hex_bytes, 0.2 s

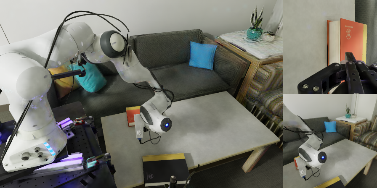R -5 882 814, -38 65 66, -10 -74 66, 0. Camera 971, 0 62 78, 100 0 0

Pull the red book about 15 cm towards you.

80A7C49358088277D9917
